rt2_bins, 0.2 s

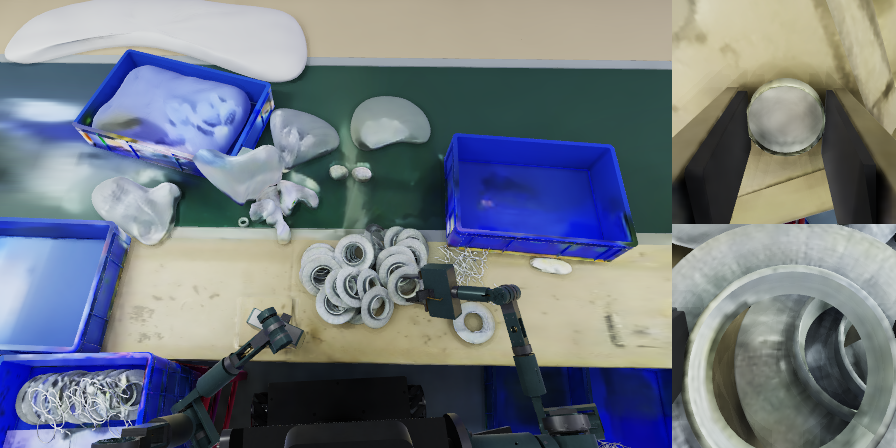R 439 -227 54, 31 69 -65, 80 18 57, 68. L 316 163 29, 1 -1 -100, -46 -89 0, 25. Camera 77 13 1282, 43 -2 -90, -5 -100 0

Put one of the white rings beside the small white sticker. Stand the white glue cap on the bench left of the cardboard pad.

0 128 128 128 128 128 128 52 128 128 128 128 128 128 191
